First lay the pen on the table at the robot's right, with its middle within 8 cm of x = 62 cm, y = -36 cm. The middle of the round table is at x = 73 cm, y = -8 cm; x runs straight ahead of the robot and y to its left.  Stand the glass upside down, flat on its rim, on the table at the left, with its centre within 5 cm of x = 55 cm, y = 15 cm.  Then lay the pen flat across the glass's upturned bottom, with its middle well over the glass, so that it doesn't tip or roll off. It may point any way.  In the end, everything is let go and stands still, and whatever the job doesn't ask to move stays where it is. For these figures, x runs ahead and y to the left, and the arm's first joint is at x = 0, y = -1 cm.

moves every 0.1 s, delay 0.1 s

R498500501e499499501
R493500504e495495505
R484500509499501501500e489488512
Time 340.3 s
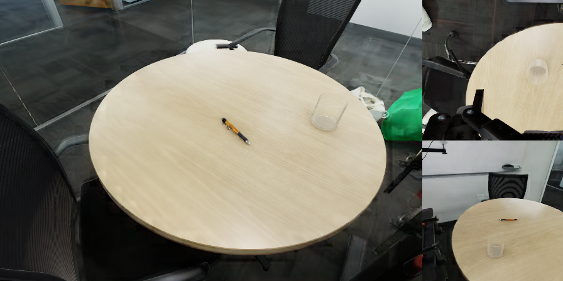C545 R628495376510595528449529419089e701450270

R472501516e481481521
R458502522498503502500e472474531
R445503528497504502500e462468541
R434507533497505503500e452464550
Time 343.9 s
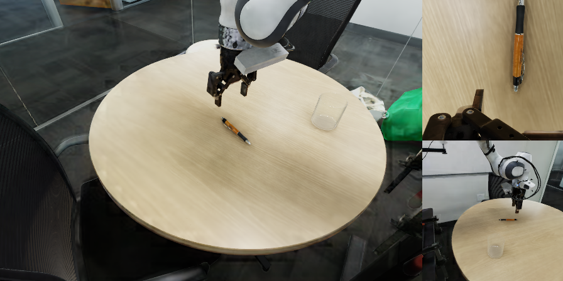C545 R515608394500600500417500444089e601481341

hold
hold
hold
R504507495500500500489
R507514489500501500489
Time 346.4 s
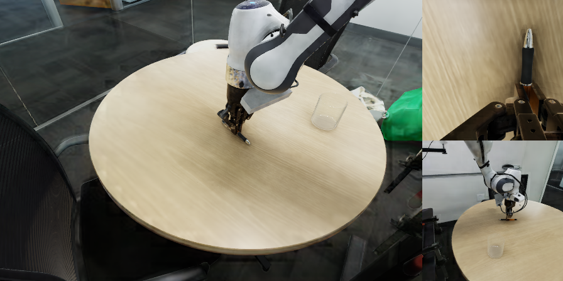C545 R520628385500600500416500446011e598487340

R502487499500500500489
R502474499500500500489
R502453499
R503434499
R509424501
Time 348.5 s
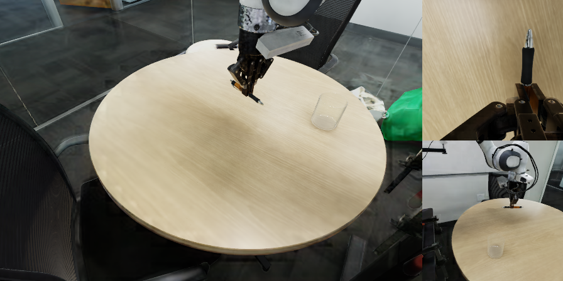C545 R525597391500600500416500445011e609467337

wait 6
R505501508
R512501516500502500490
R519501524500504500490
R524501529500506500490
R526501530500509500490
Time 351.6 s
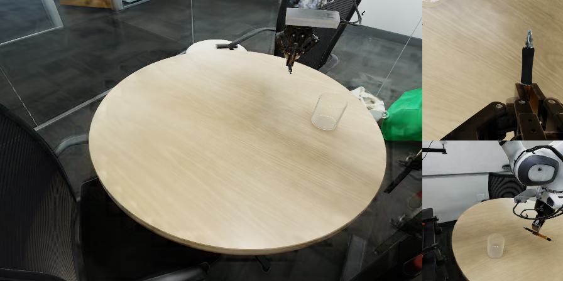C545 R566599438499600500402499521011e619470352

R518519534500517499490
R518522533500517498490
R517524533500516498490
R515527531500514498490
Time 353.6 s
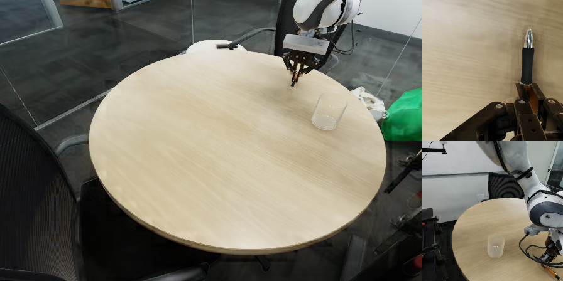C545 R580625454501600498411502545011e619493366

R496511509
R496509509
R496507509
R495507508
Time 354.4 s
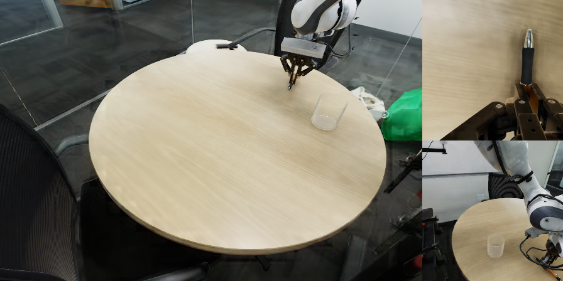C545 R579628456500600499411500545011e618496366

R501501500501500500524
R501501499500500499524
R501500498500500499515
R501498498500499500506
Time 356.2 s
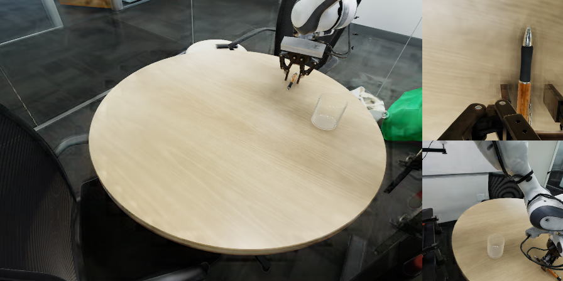C545 R579624458499600501411499545044e619493366

R505442487490500503523
R509445481486500505514
R511456474484501507519
R511467470483501508512
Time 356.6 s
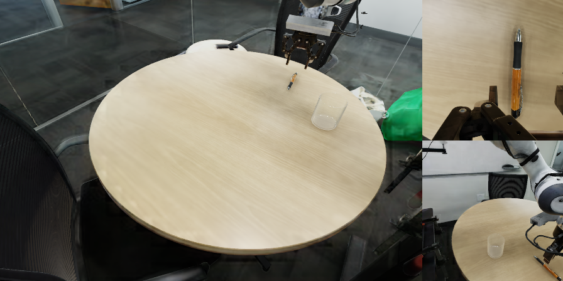C545 R580608455496600492410500544070e623484365

R510478465483501509515
R509485461483501509509
R508491459483501509511
R509494459484501509500
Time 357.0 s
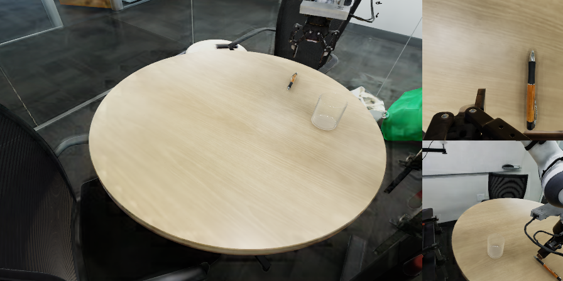C545 R584603446489597477410501544085e629478365

R509495459484501509500
R509495460484502509500
R509495460484502510500
R509494461484502510500
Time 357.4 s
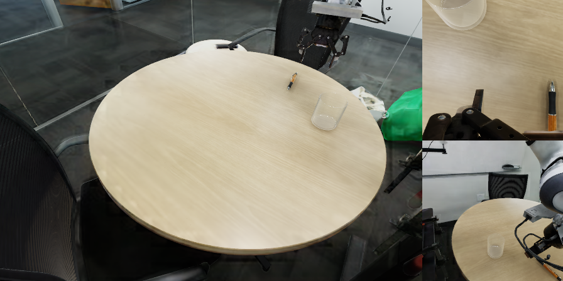C545 R588603435483591463410501544089e633475366

R509494461484502510500
R510494462484502509500
R509494463484502509500
R508494464485502509500
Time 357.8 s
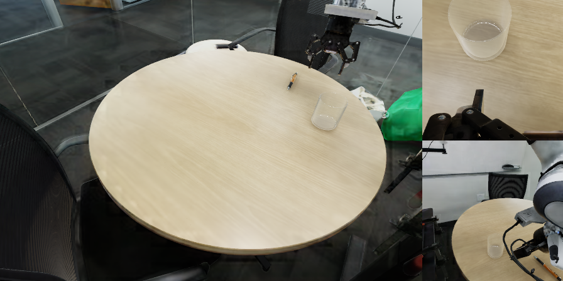C545 R592603424477583450410501544089e638474367

R505494475489502507500
R504494478490502506500
R503493480491502506500
R502493481492503505500
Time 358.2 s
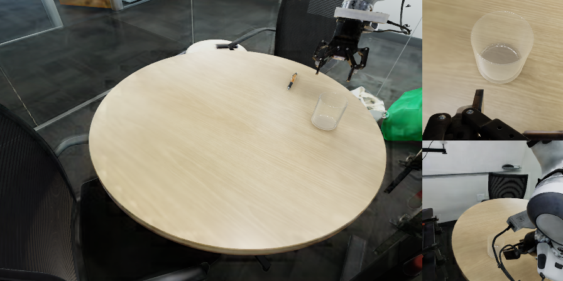C545 R594603416473576442410501543089e640473367

R502493486493503504500
R502493488495503503500
R501493490496503503500
R500493491497503503500
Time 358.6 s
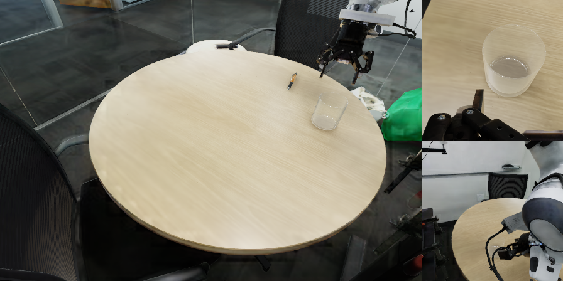C545 R596603411471573438410501543089e642473367

R500494491497503503500
R501494492497503502500
R501495492497503502500
R500495496498503502500
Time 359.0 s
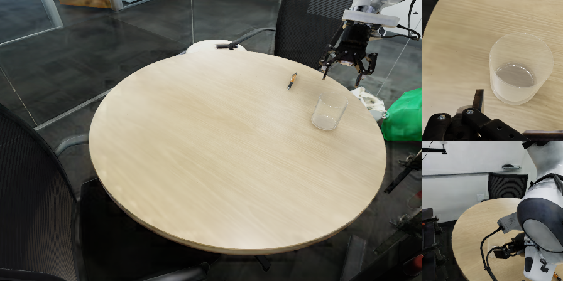C545 R597602408471572437410501543089e642471367

R499495499498503502500
R498495501499503502500
R498495503499503501500
R497495503499503501500
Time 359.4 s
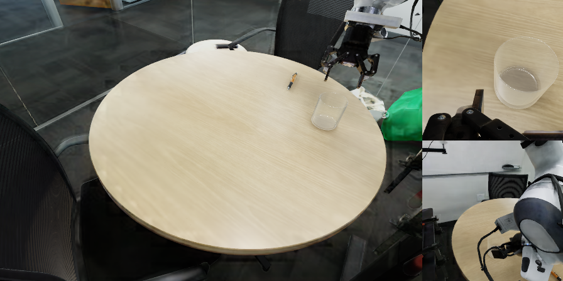C545 R597602407470571437410501543089e642471366

R497496504499503501500
R498496503
R500498502
R500498501
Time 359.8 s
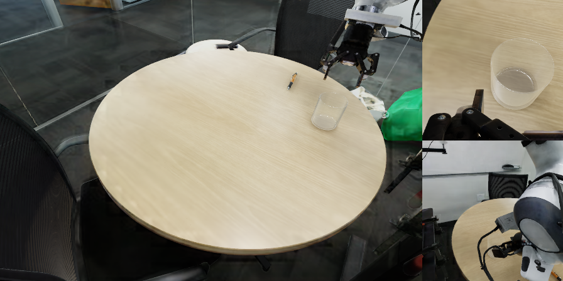C545 R597601408468571437411500545089e643470366

R501499501
hold
hold
hold
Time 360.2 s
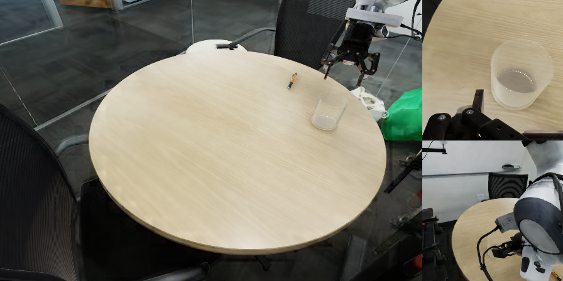C545 R597601407468570437411500545089e643471366

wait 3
R496510498
R493519496
R489529491
R486538488
R485540485
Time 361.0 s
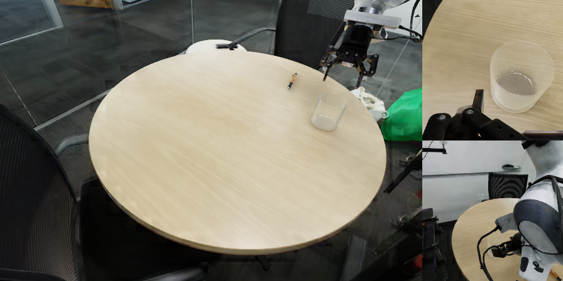C545 R595604406468570436411501545089e642472367

R485536483
R487530483
R489522484
R491516486
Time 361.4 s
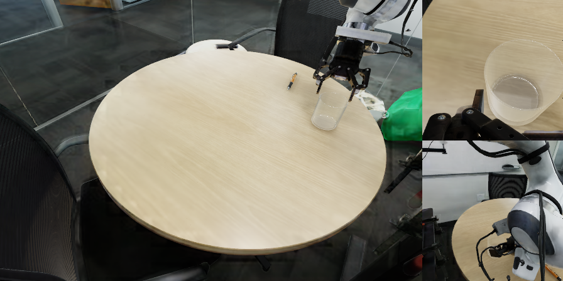C545 R591611401468569435411502545089e639475368

R493512487
R495510489
R495509489503500501500
R496508489503500501500
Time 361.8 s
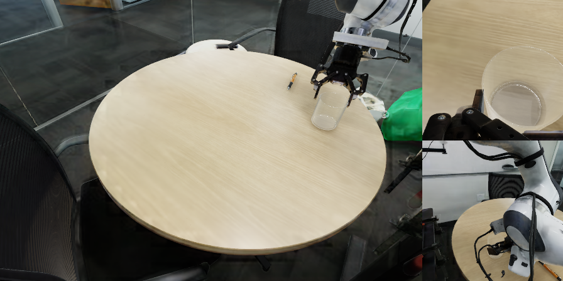C545 R590613398468569435411502546089e638475368

R496508489503499501500
R496507490503499501500
R497505492503499501500
R498504494503499501500
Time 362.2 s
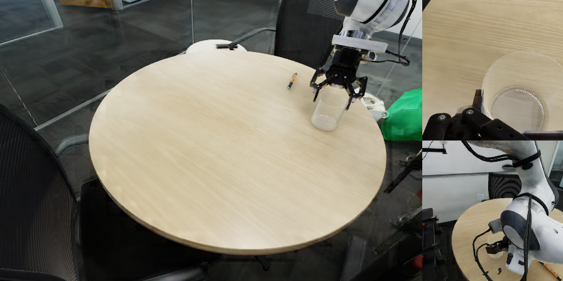C545 R589614396468569435411502546089e637475367

R499504496503499501500
R500504497504499501500
R500503497504499501500
R500503497503499501500
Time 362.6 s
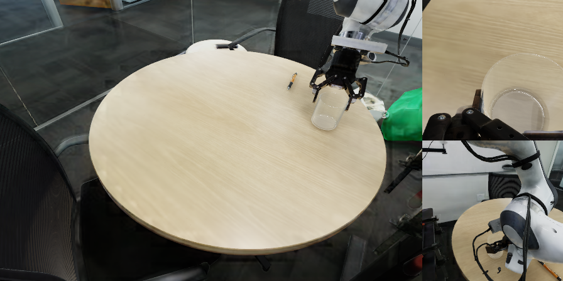C545 R589615395468570435411502546089e637475367

R500502496
R500501497
hold
hold
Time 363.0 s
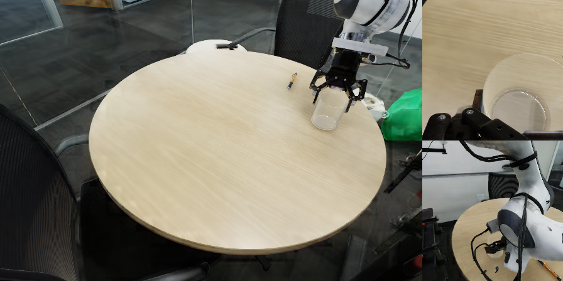C545 R589615394468570436411501545089e637475367

hold
hold
R500500501500501500460
R500500501500501500460
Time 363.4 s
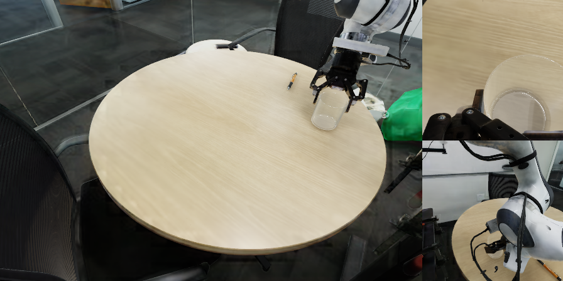C545 R589615394468571437411500545086e637474367

R500500500500500500460
R500500500500500500460
R500497500500500500460
R500494500500500500460
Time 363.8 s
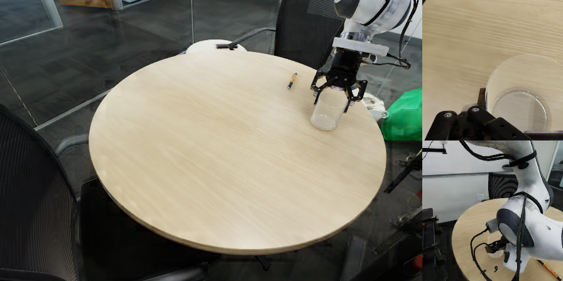C545 R589615394468571437411500545082e637474366

R497487498503500499490
R495480496505500497490
R489477491511501494490
R484475487516501490490
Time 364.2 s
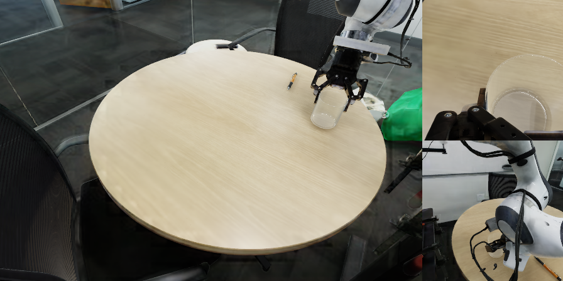C545 R588613395469574440411499545082e637470363

R479480481520502487490
R477484477522502486490
R479489476522502485490
R481493477523503485490
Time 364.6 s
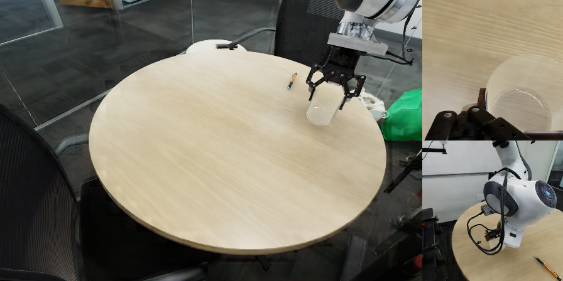C545 R580610390477588459411498546082e632461352

R484496480523503484490
R486497482523502484490
R485497484523502484490
R483497486524502485490
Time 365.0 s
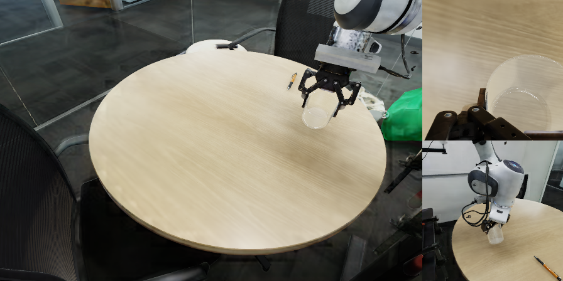C545 R575611384490598481412500547082e624456340

R481497487524503485490
R479497488524503486490
R478498489524502486490
R477500491525502485490
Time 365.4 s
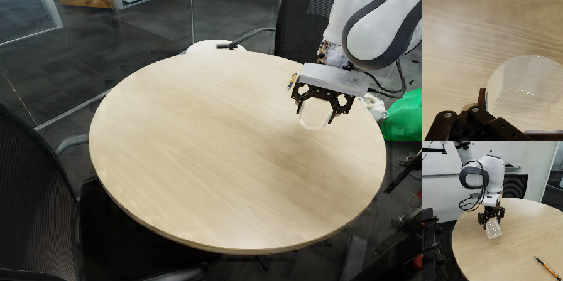C545 R570610378504600505413501549082e614455324

R477504494526502485490
R476506497527502484490
R476507499527501484490
R474506503528501483490
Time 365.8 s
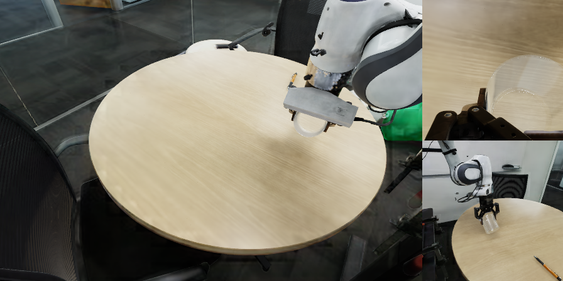C545 R565611371516595526414501551082e605461303

R472504506528501483490
R471503508528501482490
R472505509526500484490
R473507510524500486490
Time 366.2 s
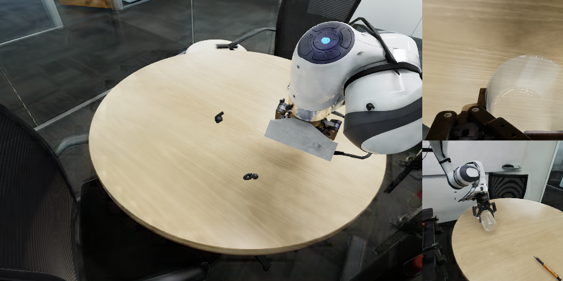C545 R560613367530584545415501553082e597472284

R477509512520499489490
R481509514516499491490
R485508515512499493490
R488506514509499495490
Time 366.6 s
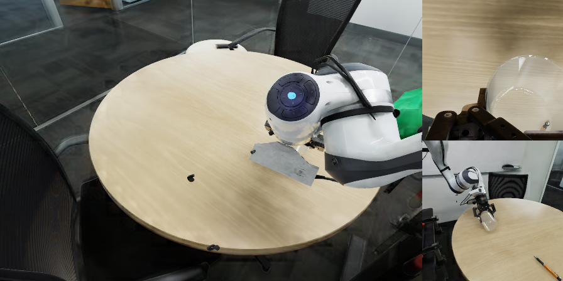C545 R557618367535575556415500553082e594483275

R489503512507499496490
R490503509505499496490
R490504507504500497490
R490503505504500497490
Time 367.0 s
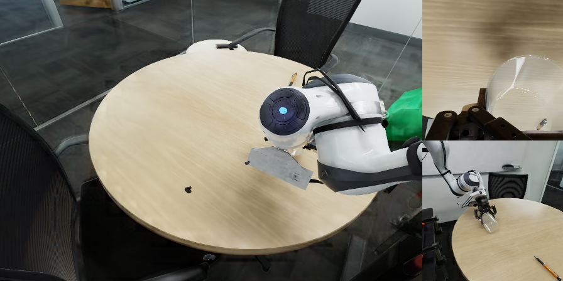C545 R557620369536573558415500553082e592488274

R491505505503500497490
R492506504503500497490
R492505504503500497490
R492504504502500498490
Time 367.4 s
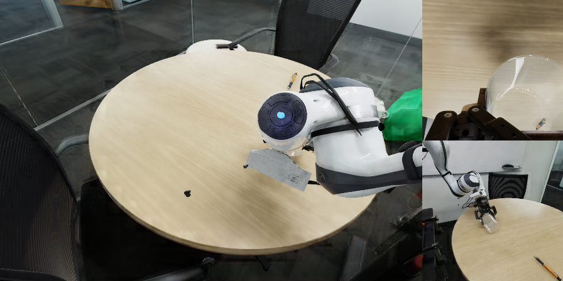C545 R556621369536572559415500553082e592489274

R492503504502500498490
R491502504
R491502503
R491502503
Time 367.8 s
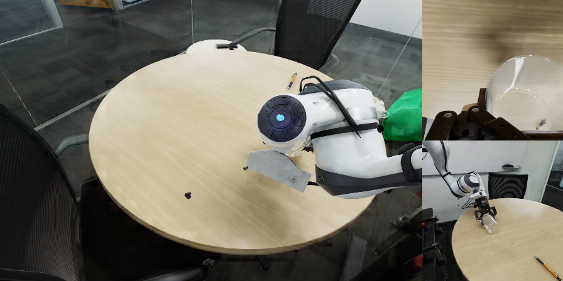C545 R556622369536572559415500553082e591490274

R492501503
R495500503
R497500503
hold
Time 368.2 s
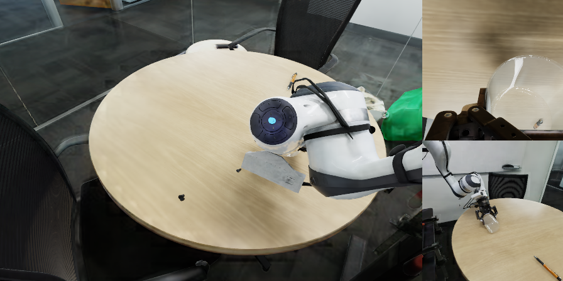C545 R554622370537571560415500553082e591491275

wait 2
R501499498
R501499498
R501499499
R501499499
R501499499
R501499499
R501499499
R501499499500500500514
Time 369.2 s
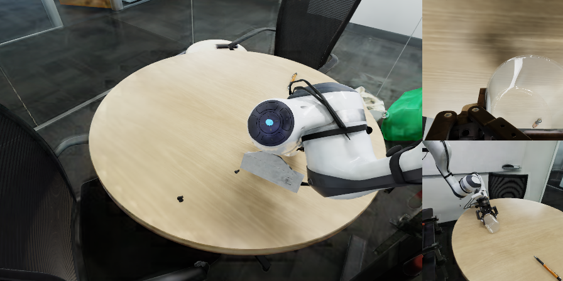C545 R554622370537571560415500553082e590492275

R501499499500500500507
R501495499500500500507
R501492499
R501483499499500501500
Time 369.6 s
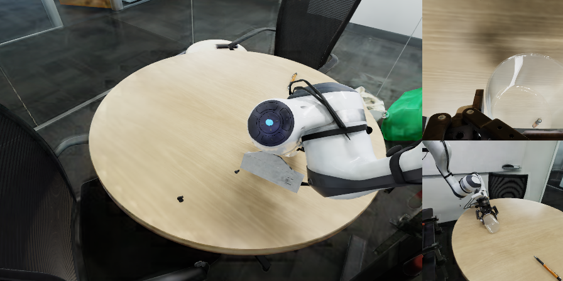C545 R554622370538570560415500553089e591491275

R501476498
R502473498494500504500
R504473497489500506500
R505480497482499510500
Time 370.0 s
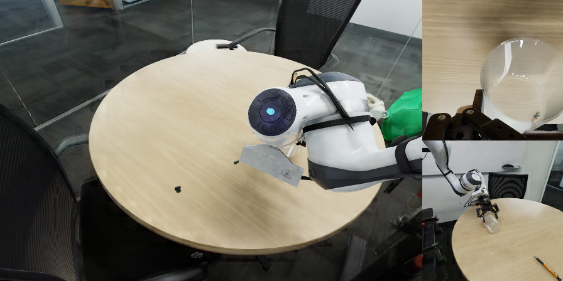C545 R554616371537572559416499554089e592486277

R505487498477499514500
R505494498474499516500
R504498497472499518500
R501499495471499519500
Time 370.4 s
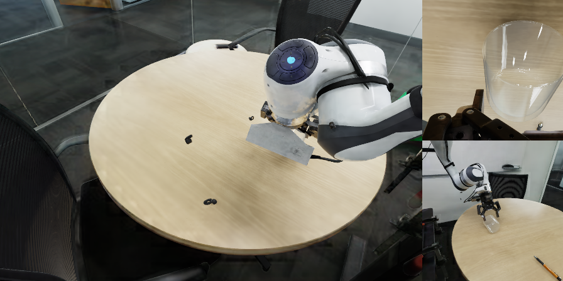C545 R555614373528585544416500554089e596474289

R500498494472499519500
R499496494473499520500
R499495495474499520500
R500495496475499519500
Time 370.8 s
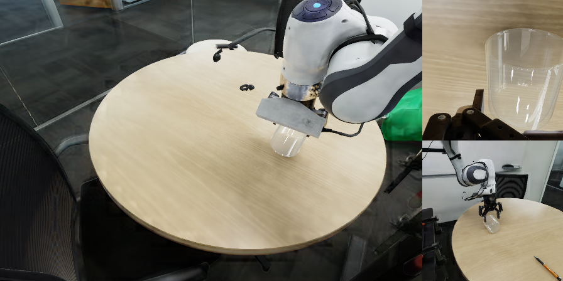C545 R555614372514597518416502554089e602464309

R501495498476499519500
R501496500477499519500
R502498500478499519500
R504500500478499518500
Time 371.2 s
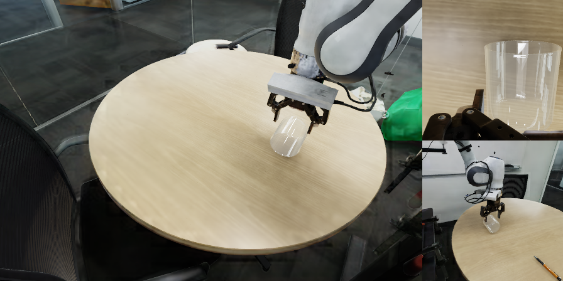C545 R555613373497600493416501554089e612459328

R504501498477499517500
R502501498476499516500
R499502500476500517500
R497504501476500517500
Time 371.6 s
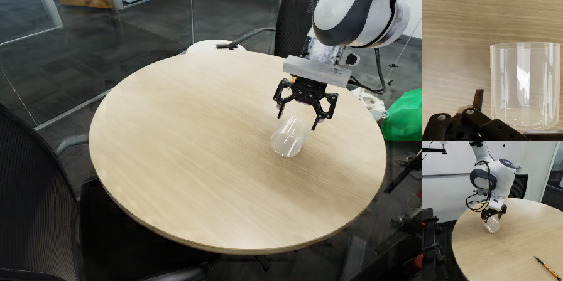C545 R557611373483594470415501552089e621459342

R496508502476501517500
R496512502477501516500
R494515502479502516500
R493520502482502513500
